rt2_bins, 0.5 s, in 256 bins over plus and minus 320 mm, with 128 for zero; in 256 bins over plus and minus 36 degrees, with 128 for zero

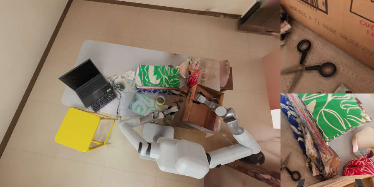R 467 -148 315, 56 40 -72, 82 -41 41, 70. L 369 -44 64, 41 -71 -57, -87 -50 0, 34. Camera 149 284 1251, 27 5 -96, 16 -99 0

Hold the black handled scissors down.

0 128 150 97 111 171 160 0 128 128 128 128 128 128 129
